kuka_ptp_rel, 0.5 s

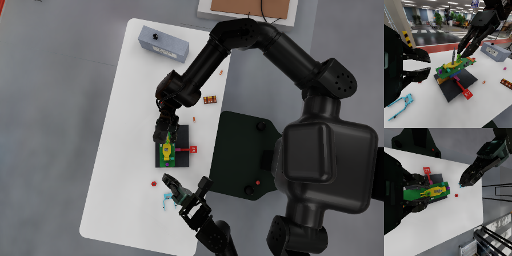R joints -102 -27 112 -91 -68 35 31, 485 29 165, 2 51 -86, 100 -4 0, 27. L joints -14 76 -39 -140 -20 32 -27, 449 183 168, 66 -39 -65, -63 18 -75, 18. Camera 368 57 1193, 2 -11 -99, -98 -22 1

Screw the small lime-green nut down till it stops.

R: PTP_REL {A1 1.48, A2 4.80, A3 3.73, A4 12.73, A5 14.11, A6 -18.76, A7 20.38}
L: GRIP(17.0)
